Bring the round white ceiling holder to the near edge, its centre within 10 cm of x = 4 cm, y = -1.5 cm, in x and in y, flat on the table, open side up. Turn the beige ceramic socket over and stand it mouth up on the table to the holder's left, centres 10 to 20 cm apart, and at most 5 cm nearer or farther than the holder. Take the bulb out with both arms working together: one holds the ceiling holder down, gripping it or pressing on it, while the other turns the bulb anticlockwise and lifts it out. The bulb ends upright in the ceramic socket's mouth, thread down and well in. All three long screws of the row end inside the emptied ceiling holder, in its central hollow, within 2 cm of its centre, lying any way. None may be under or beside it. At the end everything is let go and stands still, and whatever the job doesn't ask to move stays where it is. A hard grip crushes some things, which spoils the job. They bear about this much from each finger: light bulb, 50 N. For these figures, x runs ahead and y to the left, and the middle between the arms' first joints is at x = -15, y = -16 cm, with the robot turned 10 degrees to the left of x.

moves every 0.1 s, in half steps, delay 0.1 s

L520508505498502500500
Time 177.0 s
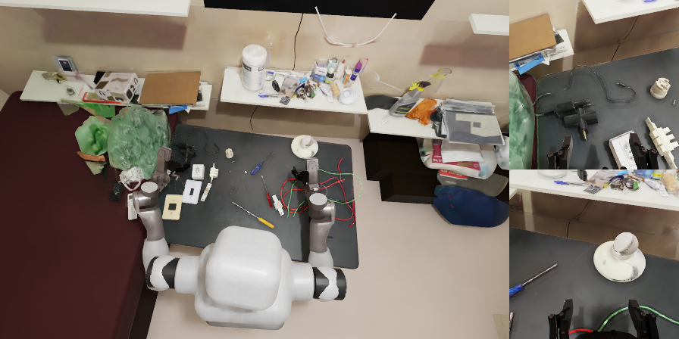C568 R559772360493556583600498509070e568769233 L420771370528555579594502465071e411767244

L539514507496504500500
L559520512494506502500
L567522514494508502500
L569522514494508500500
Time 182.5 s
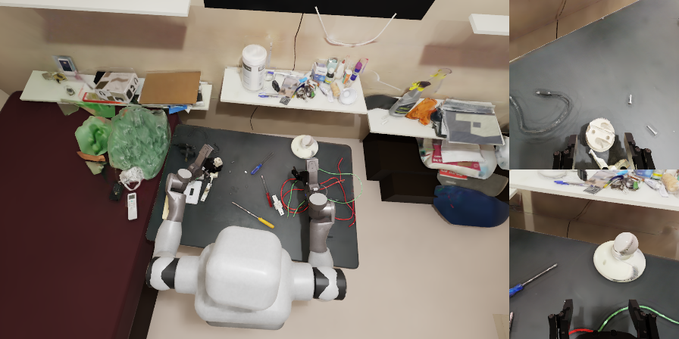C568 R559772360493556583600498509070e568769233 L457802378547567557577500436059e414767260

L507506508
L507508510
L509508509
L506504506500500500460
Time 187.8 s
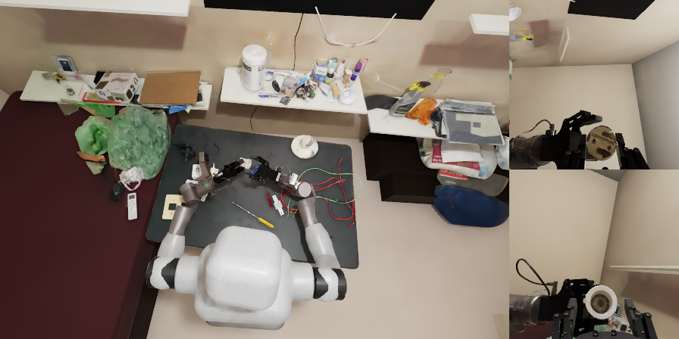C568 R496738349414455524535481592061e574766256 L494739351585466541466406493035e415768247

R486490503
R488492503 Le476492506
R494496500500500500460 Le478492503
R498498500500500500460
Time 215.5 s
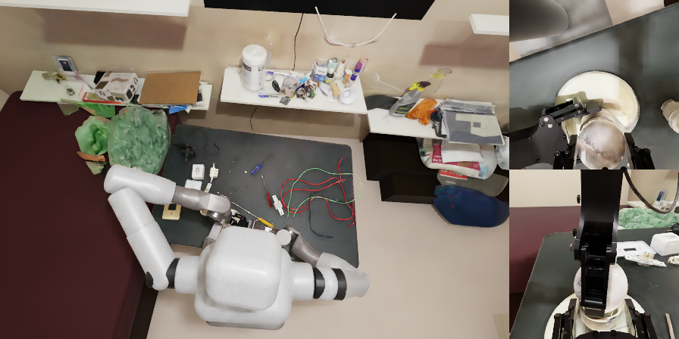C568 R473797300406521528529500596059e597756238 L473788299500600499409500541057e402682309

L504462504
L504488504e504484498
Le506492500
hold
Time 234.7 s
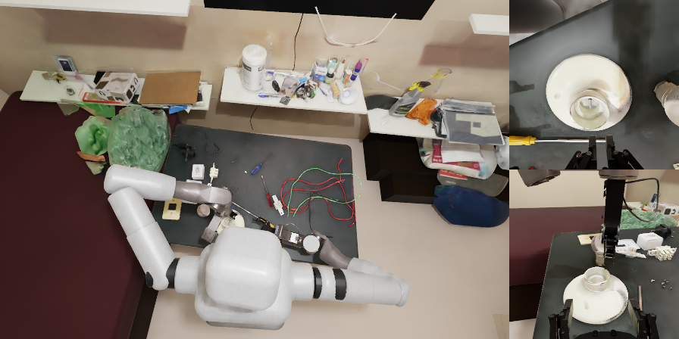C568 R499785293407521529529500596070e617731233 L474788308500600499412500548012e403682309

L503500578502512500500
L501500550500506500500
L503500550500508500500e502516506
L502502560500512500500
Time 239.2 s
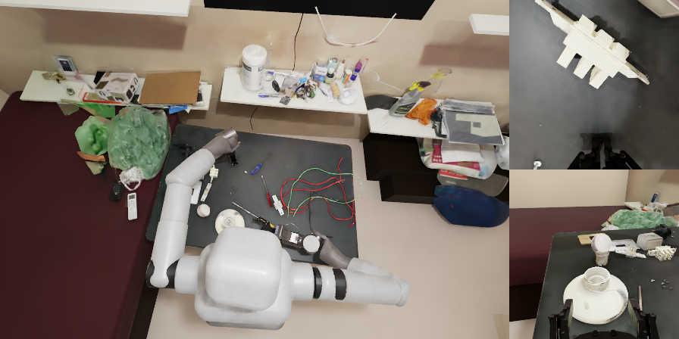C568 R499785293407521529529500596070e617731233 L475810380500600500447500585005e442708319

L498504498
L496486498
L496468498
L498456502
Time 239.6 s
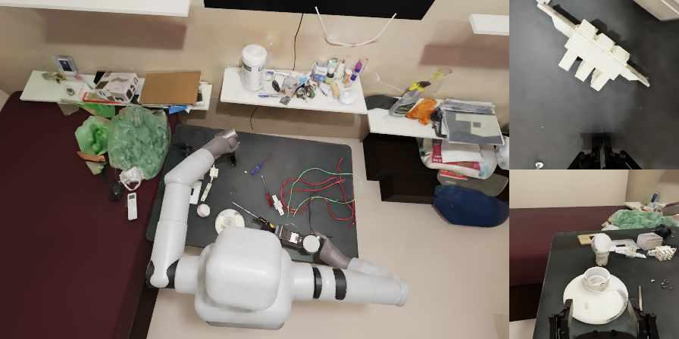C568 R499785293407521529529500596070e617731233 L475809379500600500447500585005e440706319

L502452506e484476501
L502470502
L504488500
hold
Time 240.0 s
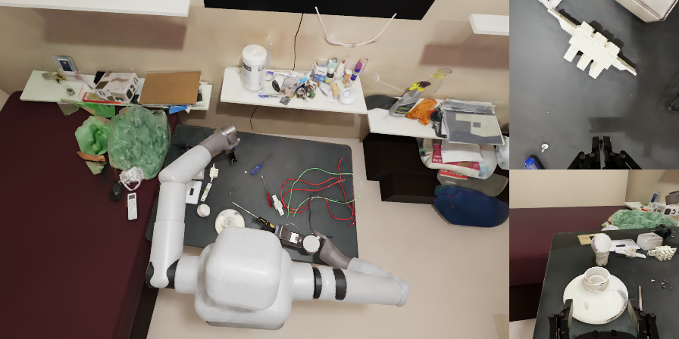C568 R499785293407521529529500596070e617731233 L475802380500600501447500585005e438702320

hold
hold
L500476498
L502454494
L502458470
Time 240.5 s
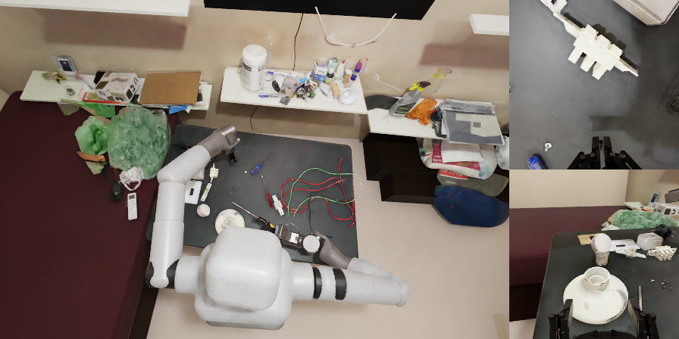C568 R499785293407521529529500596070e617731233 L474800379500600500447500585005e435701320

L500474442
L503484424
L507488451e474468494
L505490454e482464493
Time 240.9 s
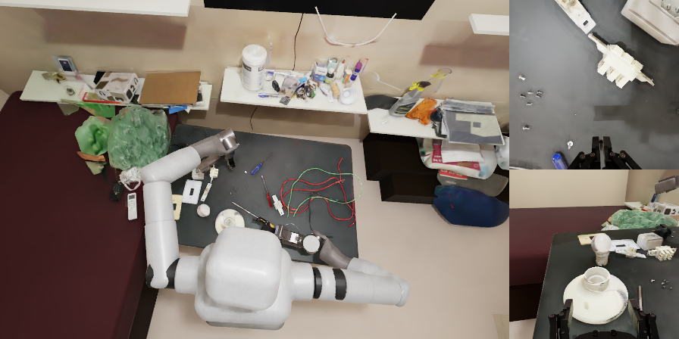C568 R499785293407521529529500596070e617731233 L475795368501600500446501584005e424695319

L490492447
L495494426
L503494450
L503494450e489468493
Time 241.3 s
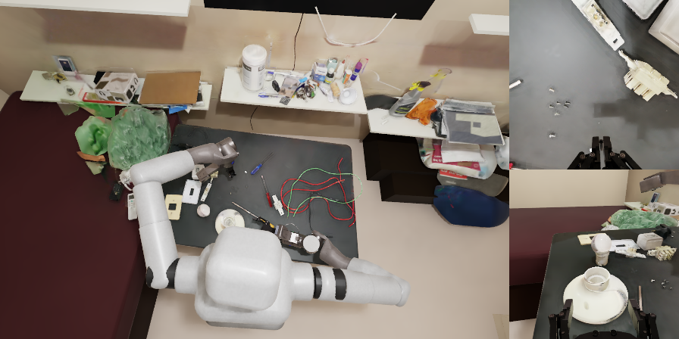C568 R499785293407521529529500596070e617731233 L474794357500600501446500584005e418691317

L500494438e489456491
L491492430
L493496456
L497496454
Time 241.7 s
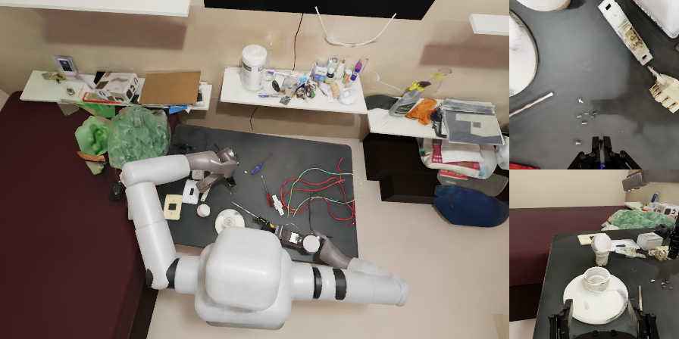C568 R499785293407521529529500596070e617731233 L475793345500600500446500584005e414685315

L498494440e499460490
L499494426e499454488
L491494458
L495496454
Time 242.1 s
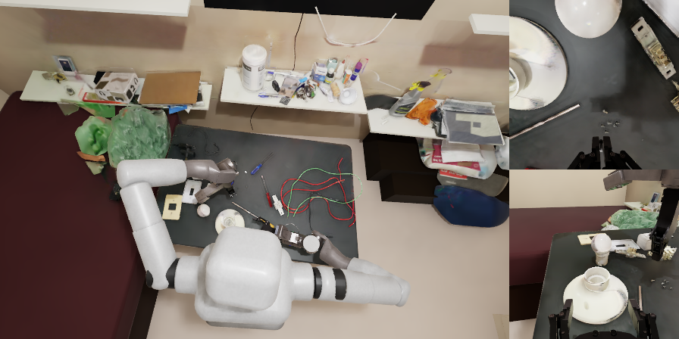C568 R499785293407521529529500596070e617731233 L475792334501600500447500584005e413679313

L496494440
L497494424
L497496454
L497496454
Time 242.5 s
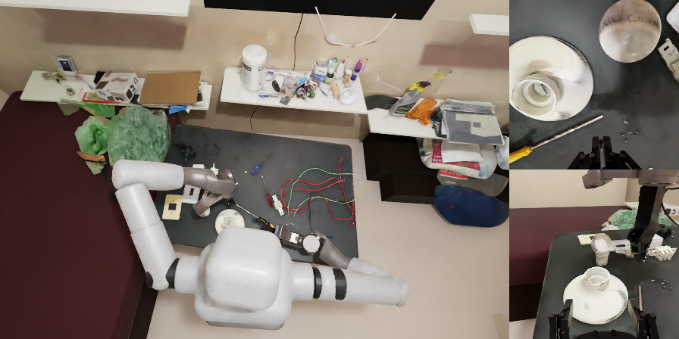C568 R499785293407521529529500596070e617731233 L475791322501600500447500585005e411676311

L498494442
L497494424e484508495
L497496452e482518499
L503502452
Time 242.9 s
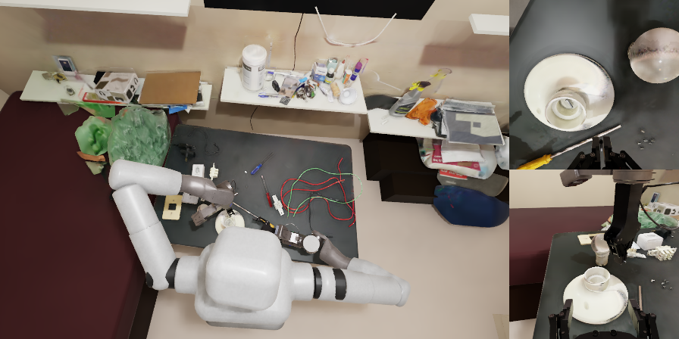C568 R499785293407521529529500596070e617731233 L474790311500600501447499585005e409675310

L501506450
L498506444
L497506456e496520504
L498504474e492524505
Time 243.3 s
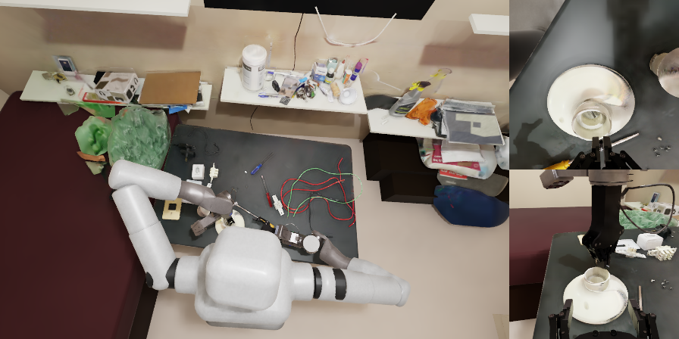C568 R499785293407521529529500596070e617731233 L474790302500600501446499584005e409677310

L503512488
L502520496
L500522498
L498520498
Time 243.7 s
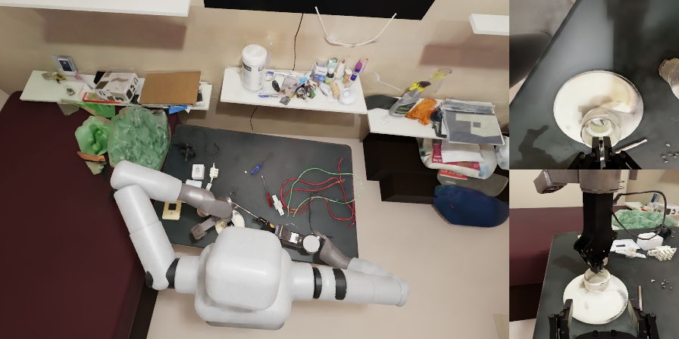C568 R499785293407521529529500596070e617731233 L474793299501600500447500585005e408681311

L498516498e494528504
L498516498e492530505
L502516498
L500514500
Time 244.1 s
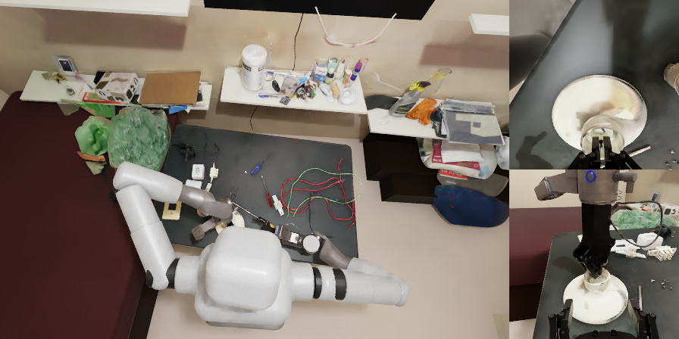C568 R499785293407521529529500596070e617731233 L474796299500600500447500585005e407685312

L500506502
hold
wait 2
L500502500500500502514
L500502500500500502507
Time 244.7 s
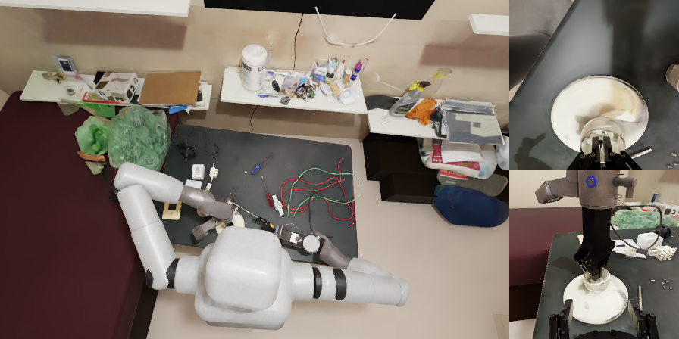C568 R499785293407521529529500596070e617731233 L474797299500600500447500585005e408686313

hold
hold
hold
hold
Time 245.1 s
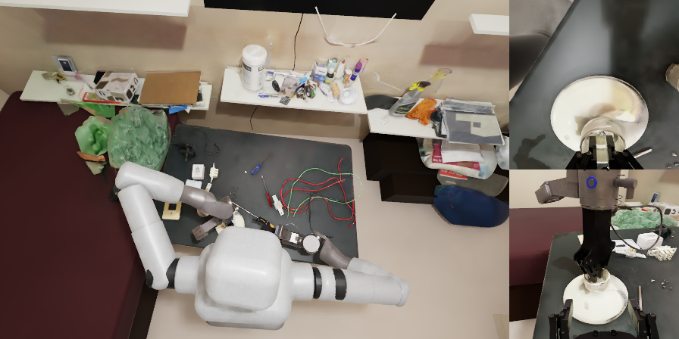C568 R499785293407521529529500596070e617731233 L474798299500600500447500585012e408686313

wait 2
L500476500
L500454500
L510450531
L516460557502502498500
L518470561e496492496
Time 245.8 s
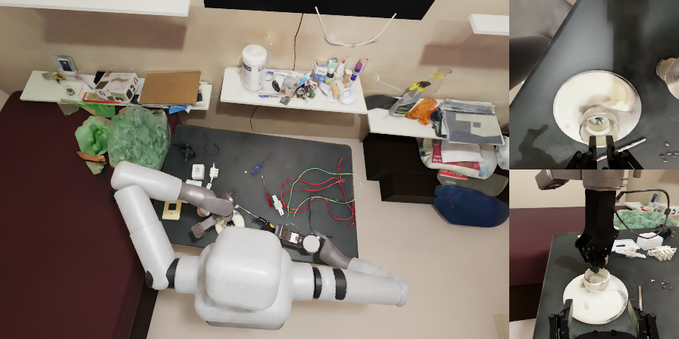C568 R499785293407521529529500596070e617731233 L475791302499600499447500585011e408682312

L520484563502502498500
L523496569
L523502573
L515502545
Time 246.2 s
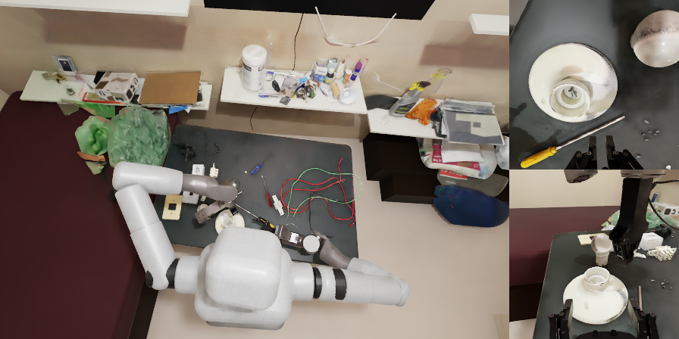C568 R499785293407521529529500596070e617731233 L478788315500600500448500586011e409682312

L515502545500502500505
L520502557500504500505e529500512
L525502573e537498512
L511500547
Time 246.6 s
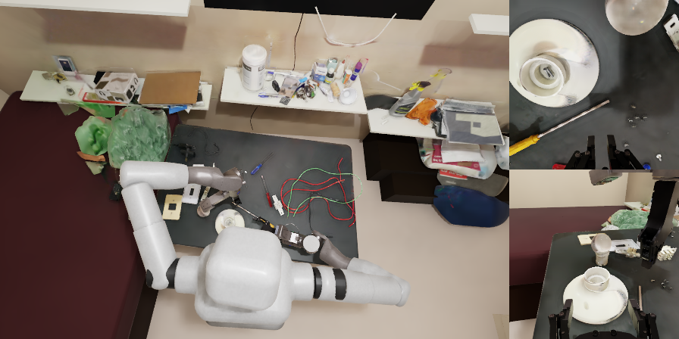C568 R499785293407521529529500596070e617731233 L482789326500600500450500586015e413684314

L511500547
L518504555498502500500
L523504571e545500511
L517502545e540478505
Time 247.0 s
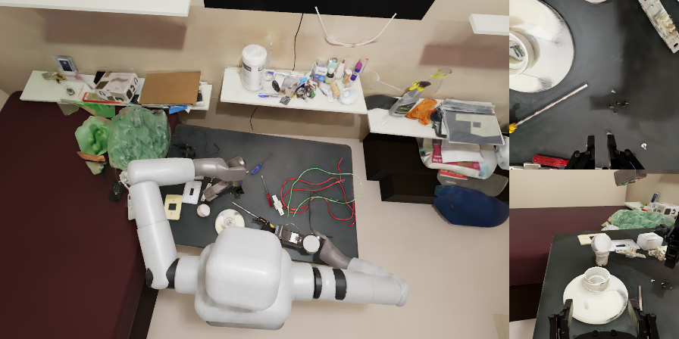C568 R499785293407521529529500596070e617731233 L485789337500600500450500587015e418686316

L511500551502502502506
L514500563502504500506
L521502571
L515502541e546484503
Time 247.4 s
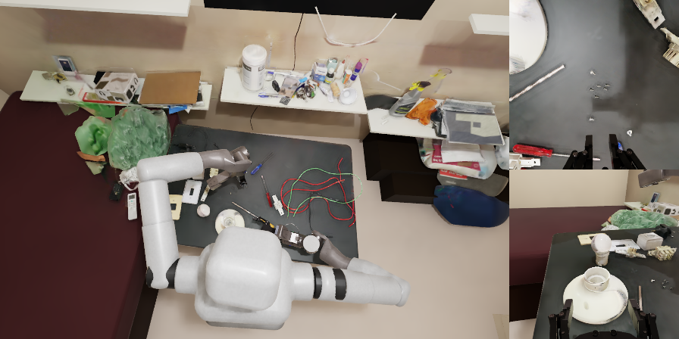C568 R499785293407521529529500596070e617731233 L488790349500600501452500588020e426685318

L515506541e558482502
L510508563502502504500
L515508571
L513510543
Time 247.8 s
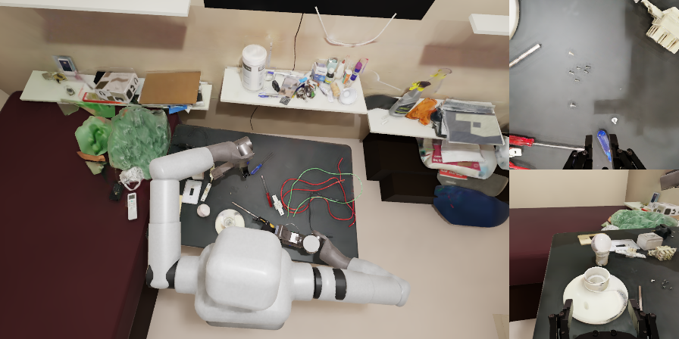C568 R499785293407521529529500596070e617731233 L491791359500600500452500588021e436685319

L506520526
L503530514500502500500
L503532508
L500526506
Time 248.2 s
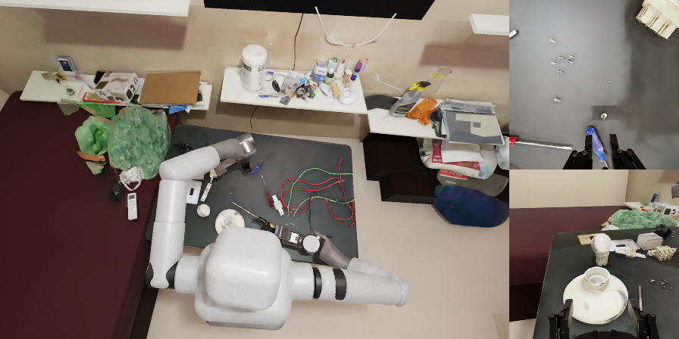C568 R499785293407521529529500596070e617731233 L493795365500600501453499588021e442690319

L500520506
L500516506
L502516504e502524502
L502516504e500526502
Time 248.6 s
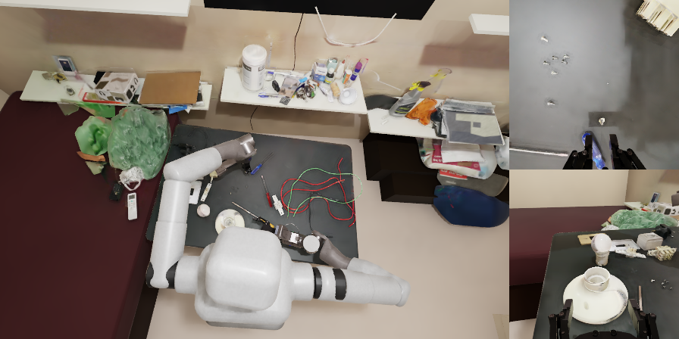C568 R499785293407521529529500596070e617731233 L493799366500600501453499588021e444693319

L506514500
L502510502
L502506500
hold
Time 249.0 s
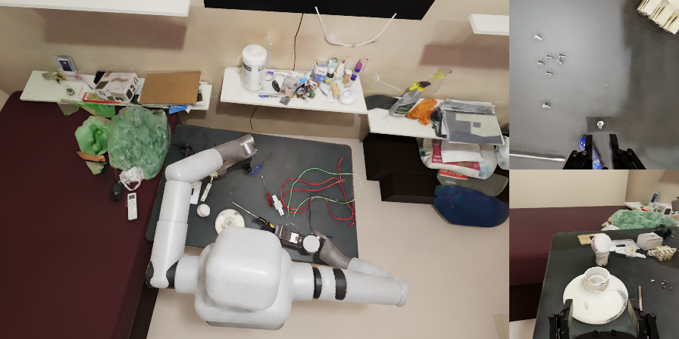C568 R499785293407521529529500596070e617731233 L493802367500600501453500588021e444696320

hold
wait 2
L496516500
L492534501
L494540498
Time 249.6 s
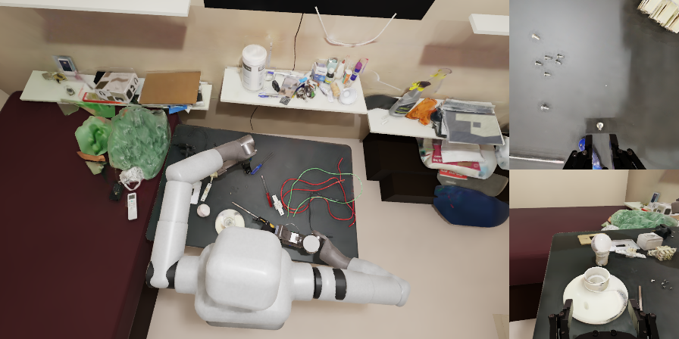C568 R499785293407521529529500596070e617731233 L493804367500600501453499588021e444698319

L498536498
L500524498498500500492
L500514498498500500492
L498508500500500500488e494516500
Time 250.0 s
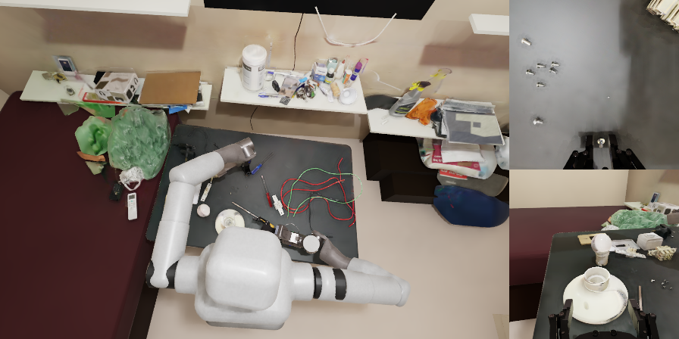C568 R499785293407521529529500596070e617731233 L493809367501600500453500588017e446702319

L498506500500500502490e492514501
L500504498500498500492
L500502498500500500493
L498486496500500500495
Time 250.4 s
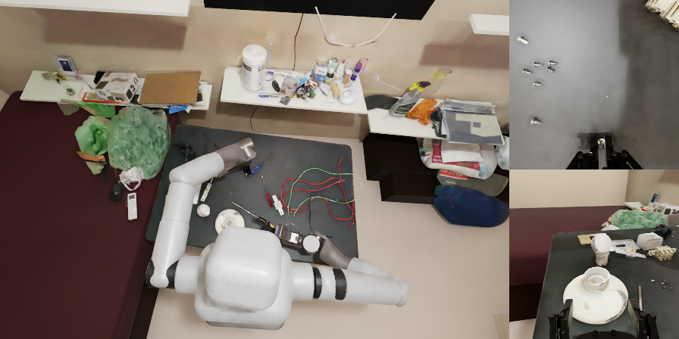C568 R499785293407521529529500596070e617731233 L493810367500600501453499588008e445703319

L498468496498500500495
L500454502
L500450506
L500470504
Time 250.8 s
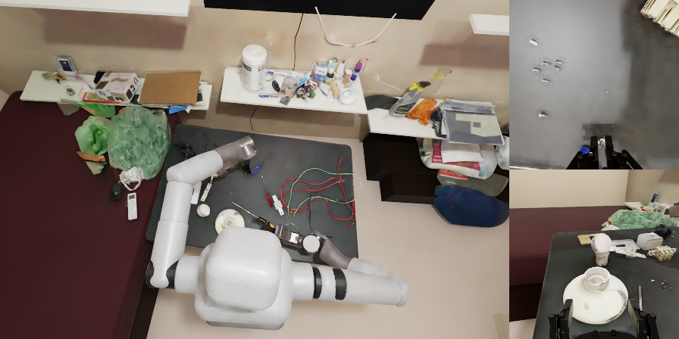C568 R499785293407521529529500596070e617731233 L493804366500600500453500588008e444700320

L502488502
hold
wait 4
L498476496
L497454492
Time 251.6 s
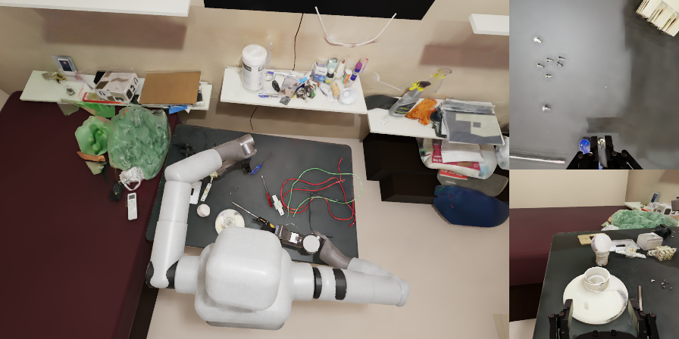C568 R499785293407521529529500596070e617731233 L493801366500600499453500588008e442698320

L492458470
L484476445
L483484427e445458494
L493488454e482456493
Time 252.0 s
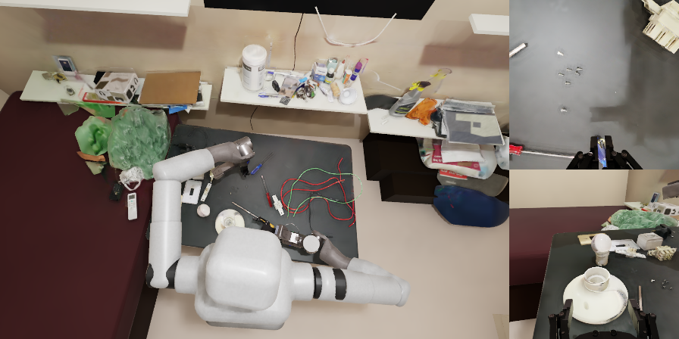C568 R499785293407521529529500596070e617731233 L491795358500600500452500588008e434692319

L482490463
L477494447
L481494429e469458488
L489494455e491458491
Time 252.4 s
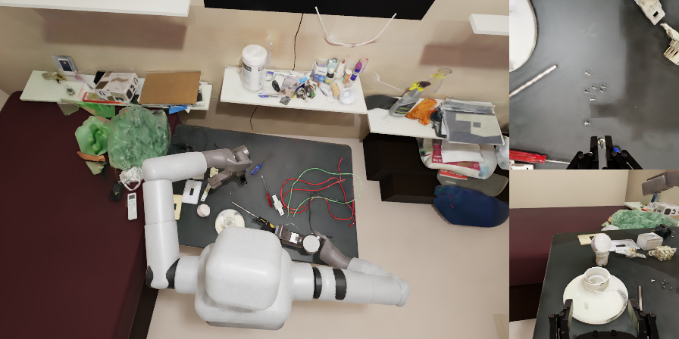C568 R499785293407521529529500596070e617731233 L488794347500600499452501588008e428686318

L481494459
L480494445
L479494427
L485494455
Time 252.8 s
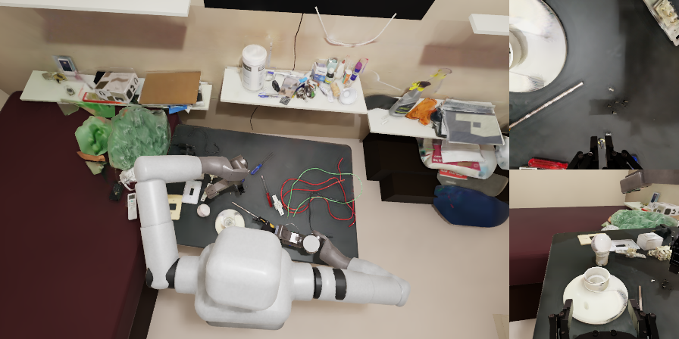C568 R499785293407521529529500596070e617731233 L485792336500600500453500588008e424679316

L485494455
L480494445
L477494429
L485496457
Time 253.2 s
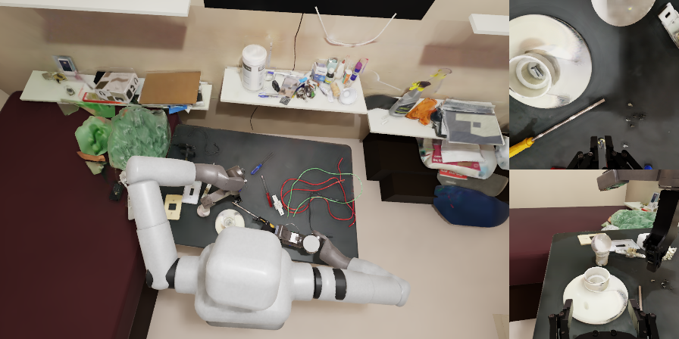C568 R499785293407521529529500596070e617731233 L482791325500600500453500588008e420676314

L485496455
L482494443e469502492
L479494427e463506490
L491496452
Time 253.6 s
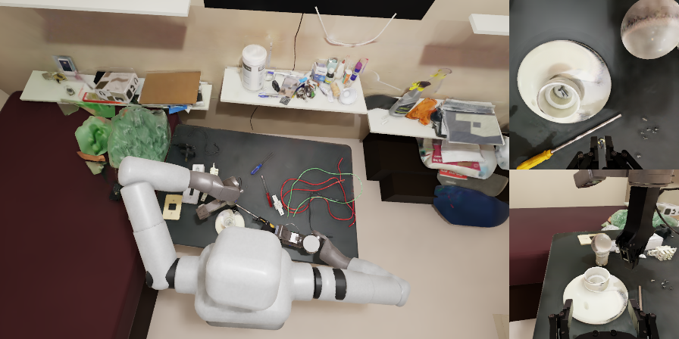C568 R499785293407521529529500596070e617731233 L478790314499600500453499588008e416674312

L489500455
L487502453
L484502447e478516497
L487502459e476522498
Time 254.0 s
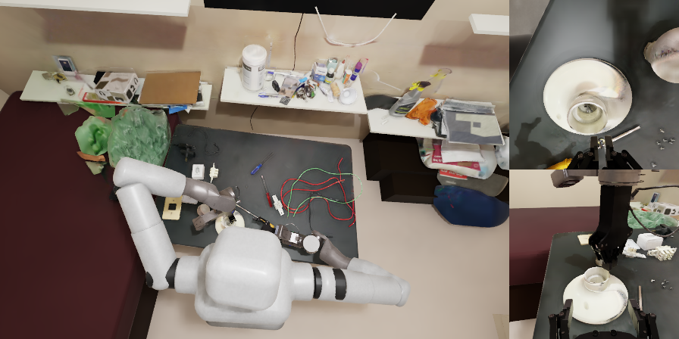C568 R499785293407521529529500596070e617731233 L476790305500600500453500588008e413675311

L496502470
L499512486
L500520496
L498522498
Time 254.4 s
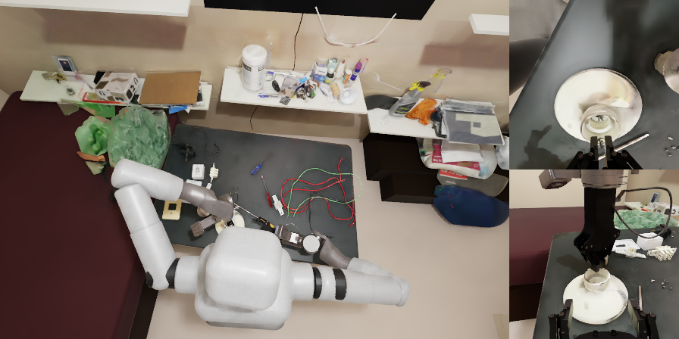C568 R499785293407521529529500596070e617731233 L475791300500600500453500588008e410678311

L498518500e490532505
L498516500e488534505
L502516496
L502516498
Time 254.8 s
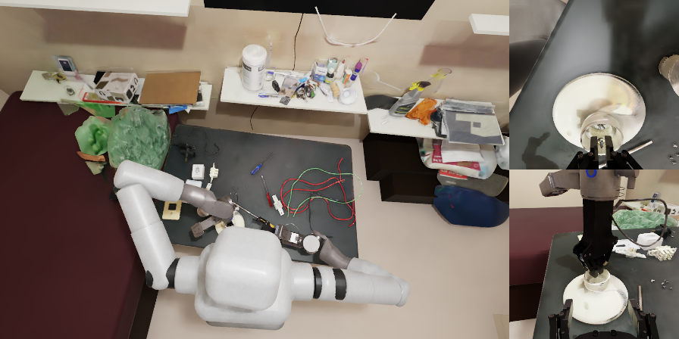C568 R499785293407521529529500596070e617731233 L474795299500600500453500588008e409683312

L500514500
L498508500
L498504502e494510500
Le494510500
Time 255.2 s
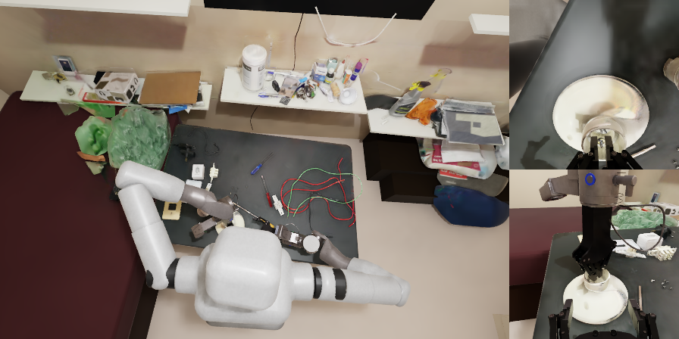C568 R499785293407521529529500596070e617731233 L474797299500600499453500588008e409685313

hold
hold
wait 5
L500500500500500500514
L500500500500500500507
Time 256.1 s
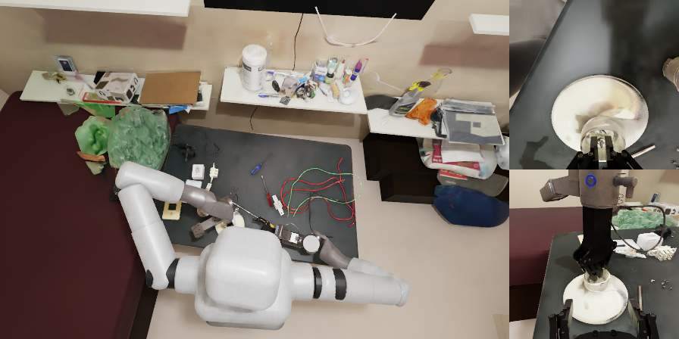C568 R499785293407521529529500596070e617731233 L474797299500600500453500588009e409686313

hold
hold
hold
hold
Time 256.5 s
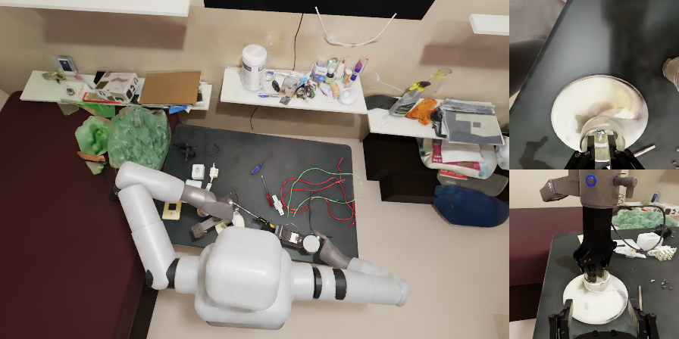C568 R499785293407521529529500596070e617731233 L474797299500600500453500588015e408685313

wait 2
L502464502
L502426504
L510414529504500498513
L513420549504500498513
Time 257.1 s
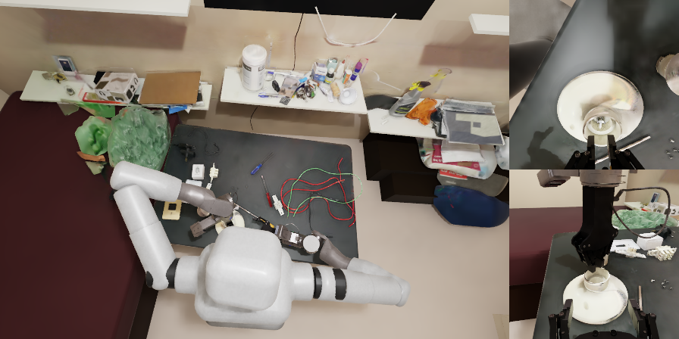C568 R499785293407521529529500596070e617731233 L474788300499600499453501588017e407680311

L516428561502500498523
L518430567502500500516
L513458543502498500509
L509486517
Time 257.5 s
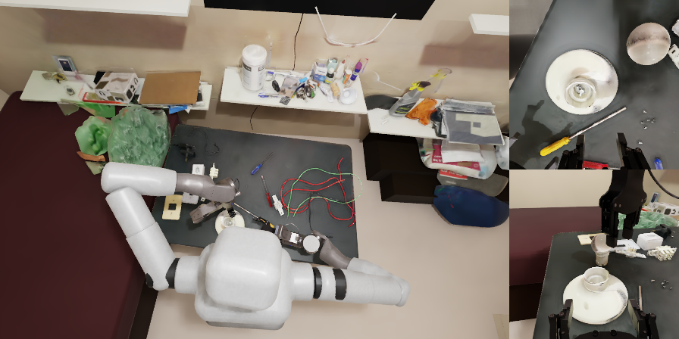C568 R499785293407521529529500596070e617731233 L477775311500600500453500588040e406673308

L502500498
L502500496
L502500496
hold
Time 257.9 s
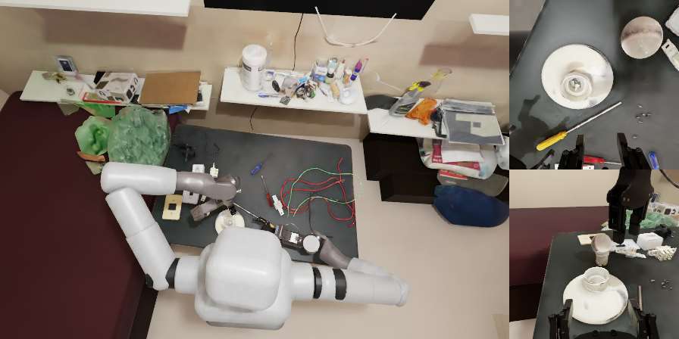C568 R499785293407521529529500596070e617731233 L477774312500600500453499588041e406672307

hold
hold
hold
hold
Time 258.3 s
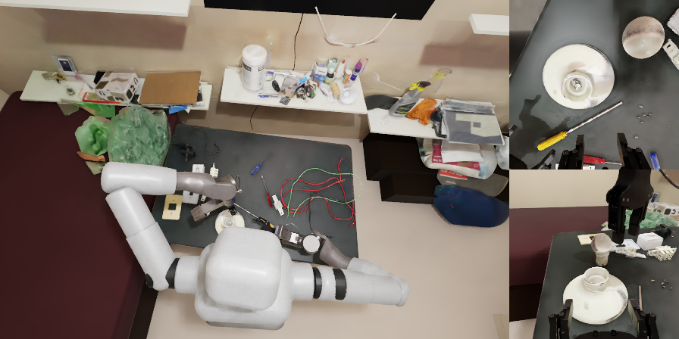C568 R499785293407521529529500596070e617731233 L478774312500600500453500588041e407672307

hold
hold
hold
hold
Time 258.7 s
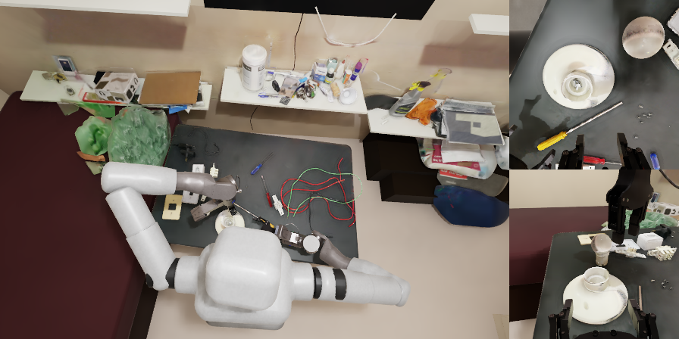C568 R499785293407521529529500596070e617731233 L478774311500600500453500588041e407672307

done
